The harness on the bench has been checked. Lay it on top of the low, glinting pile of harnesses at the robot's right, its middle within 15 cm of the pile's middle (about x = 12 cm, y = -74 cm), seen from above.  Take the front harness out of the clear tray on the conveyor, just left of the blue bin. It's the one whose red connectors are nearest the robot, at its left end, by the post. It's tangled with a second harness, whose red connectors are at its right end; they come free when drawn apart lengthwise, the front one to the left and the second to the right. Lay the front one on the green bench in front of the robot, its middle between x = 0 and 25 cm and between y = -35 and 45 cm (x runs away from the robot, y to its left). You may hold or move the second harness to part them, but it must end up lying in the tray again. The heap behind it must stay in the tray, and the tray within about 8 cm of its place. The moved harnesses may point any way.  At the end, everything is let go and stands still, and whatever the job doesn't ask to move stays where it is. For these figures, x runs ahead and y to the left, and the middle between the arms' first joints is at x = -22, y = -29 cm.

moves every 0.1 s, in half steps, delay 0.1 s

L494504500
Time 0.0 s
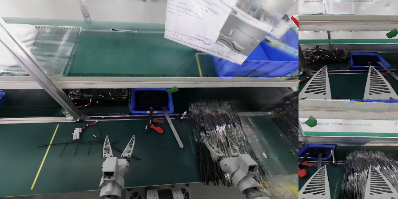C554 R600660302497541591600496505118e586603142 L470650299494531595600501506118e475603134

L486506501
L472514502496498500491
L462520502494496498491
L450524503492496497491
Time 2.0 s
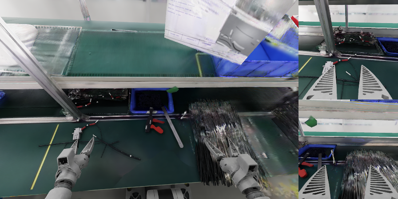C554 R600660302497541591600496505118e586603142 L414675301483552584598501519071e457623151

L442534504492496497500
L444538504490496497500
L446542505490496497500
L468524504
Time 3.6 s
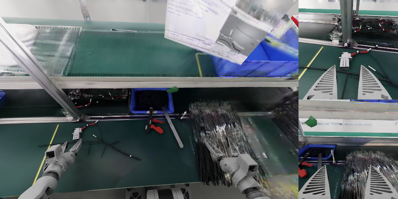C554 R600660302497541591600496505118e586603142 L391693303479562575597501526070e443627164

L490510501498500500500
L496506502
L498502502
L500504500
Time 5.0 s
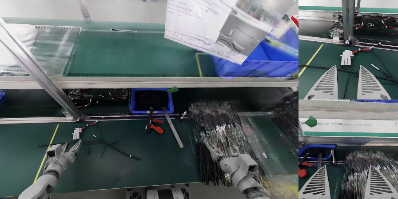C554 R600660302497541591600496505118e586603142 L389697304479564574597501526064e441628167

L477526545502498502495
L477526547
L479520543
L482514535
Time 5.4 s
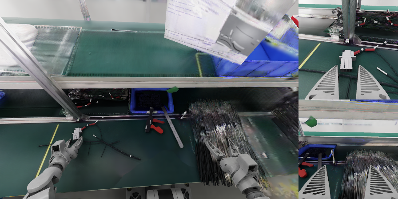C554 R600660302497541591600496505118e586603142 L386705312479564574596501526058e439630174

L486506525
L489502517
L491498509500500502460
L494494506500500502460
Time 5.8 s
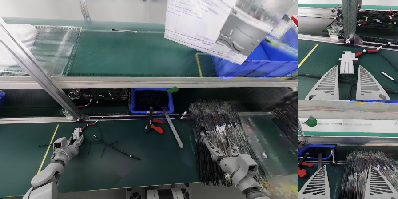C554 R600660302497541591600496505118e586603142 L385706315479564574596501526048e437631178

L496496504500500502461
L496496502502498500465
L496496502502498500465
L494494502502500500465
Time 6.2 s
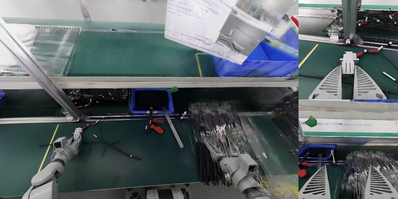C554 R600660302497541591600496505118e586603142 L385707315479564574596502526036e437631178

L496474502
L500456502
L510428503
L514406501
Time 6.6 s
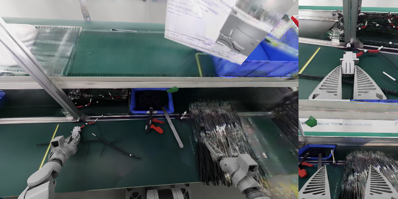C554 R600660302497541591600496505118e586603142 L384700315478563574596502527036e436631178

L516416501
L516440499
L508468501
L504490502
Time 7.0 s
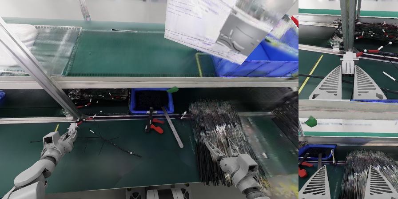C554 R600660302497541591600496505118e586603142 L386685315478563574596502526036e435629177

hold
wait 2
L516496501
L532494504500504500490
L556492510500510500490
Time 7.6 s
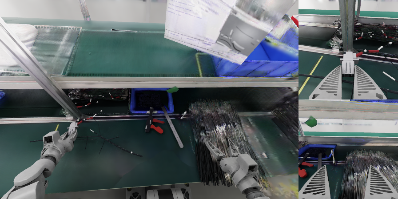C554 R600660302497541591600496505118e586603142 L389684316479563575597502526036e435629177

L571492511498512500490
L566494508498512500490
L566492508500512500490
Re512498499 L572492509500512498490
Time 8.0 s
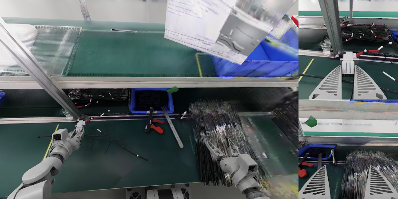C554 R600660302497541591600496505118e586603142 L401682318485563576598503518036e436629176

Re514498497 L575492511500512498490e492490494
R502500500 L573492511500512500490e490488495
R506498498 L571488511500514502490
R506498498500502500500 L571486511500514500490
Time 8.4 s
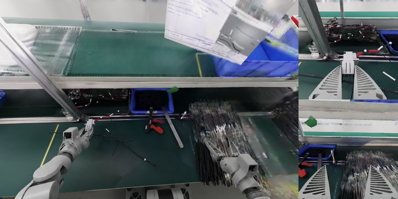C554 R600660302497541591600496505118e587603142 L414680320491563577599502510036e435628175

R518492499502508500500 L572490509498514500490
R532486500506512498500 L575490511498514500490
R538484500506514498500 L573488513500512500490
R548486497504516498500 L573486513500512500490
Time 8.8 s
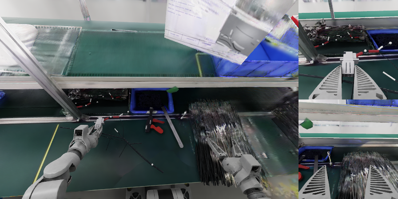C554 R605658302503538592600496499118e585602142 L430677323498564577600502500036e434628177

R556482498506520498500e498492496 L573486513500514500490e483490511
R560478498508522499500e504494496 L571486513500514500490e479486513
R554480497508520499500 L567486512502512500490
R556480498506520498500 L573486513502512500490
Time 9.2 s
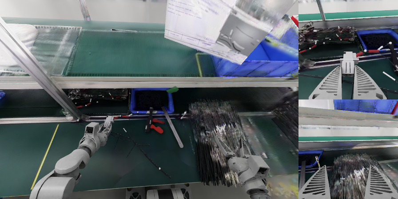C554 R617653302517534593599495484118e583601142 L445675325505564577600502491036e432628181

R558480498506520498500 L573486511500512500490
R558476496508520499500e508504501 L571486513500514500490e480492529
R561474494510522499500e516502497 L571484515500514500490e474486532
R555478491508520499500 L567484514500512502490
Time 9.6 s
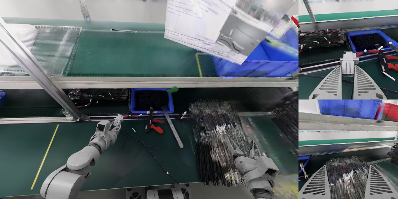C554 R630649300531529591595494469118e581602142 L460673327513564576598501482035e430628186

R551478485508520499500 L567484514502512502490
R553478479508520499500 L571482515502514500490e483496539
R554480477508520499500e514496495 L569484512500514500490e479490541
R554480475506520498500e524496494 L565484516502512500490
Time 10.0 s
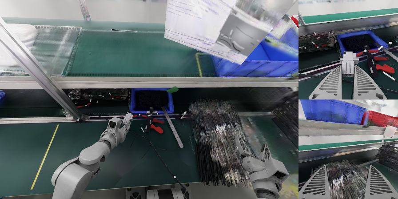C554 R639645297542524587590495458118e579602143 L473671329519564574597502474035e428629193

R550480475506520498500 L567486516502512500490
R552480473506520498500 L569484514500512500490
R550480475508520499500e510504501 L569480514500512500490e486494557
R550480477508520499500e520508499 L571480517502512500490e480484559
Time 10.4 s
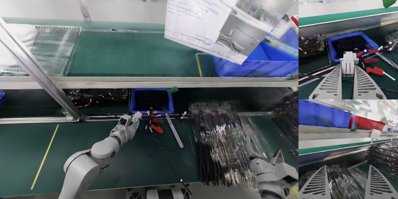C554 R650641291555519581583496445118e580602142 L487669330525564572594501466035e428630203

R541480481508516499500 L559482520502510502490
R531484486506512500500 L565480518502512500490
R525490490504510500500 L569480518502512500490e496492562
R521492491502508500500e526506498 L569482516502512500490e492484562
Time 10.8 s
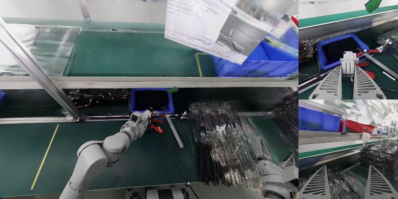C554 R657638288563516576577498436118e581603143 L501666332531565570591502458035e427630214

R512494497e534502494 L561480522502510500490
R500496504 L567482518502512498490
L567484516502512498490e502484560
L567488512502512500490e500478562
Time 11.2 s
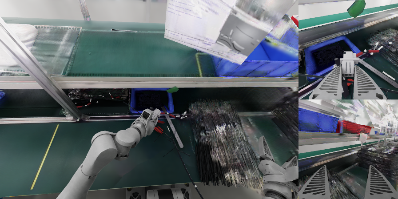C554 R659637287565515575576498435118e584604142 L516664334538564567586502450035e428629226

L565486516502510500490
Re518498497 L567488512502510500490
Re518498497 L572492509502512498490e512484559
L574494507500512498490e508476559
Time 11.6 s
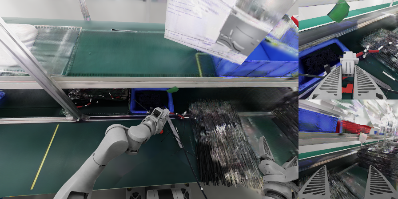C554 R659637287565515574575498434118e586604142 L530664335543564563582502443035e431627238

L567490512502510498490
L569488512502510500490
L576490509502510498490e524482560
L574492505500510498490e518472557
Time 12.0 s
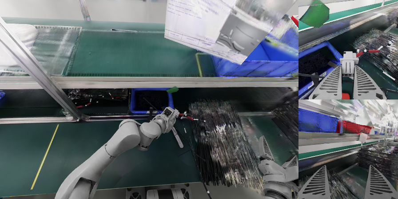C554 R659637287565515574575498434118e586604142 L544664335548565559577502436035e435625248

L567488512502510498490
L571488513502510498490
L576490507502512498490
L576494505500512500490e531470554
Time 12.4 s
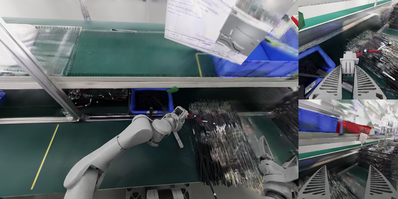C554 R659637287565515574575498434118e587603142 L558663336552564556572502430035e440621258

L576496505500512500490e530462558
L569484516502510498490
L573486511502510498490
Re512498499 L578492505502512498490
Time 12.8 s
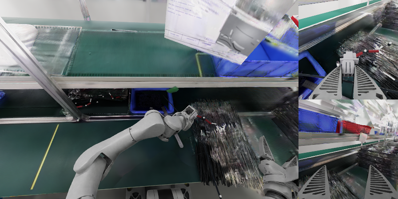C554 R659637287565515574575498434118e587603142 L573664336556565551566502425035e448616268

Re512498499 L578492503500512498490e542472541
L578492505500512498490e543466541
L580488507502512496490
L576490507502510498490
